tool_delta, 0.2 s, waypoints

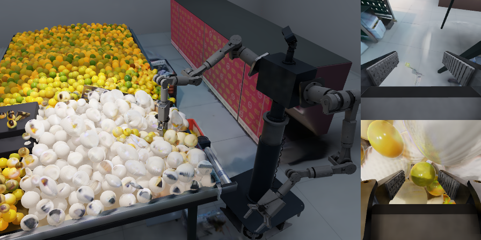R -103 1054 1418, -5 100 -4, 30 5 95, 66. L 350 1246 899, -66 66 -36, -49 -2 87, 81. Base. Head -37 34. Camera 1150, 0 56 83, 100 0 0

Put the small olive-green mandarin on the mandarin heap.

R501500506500500500495 L500500500500500500500 B500500500 E501500
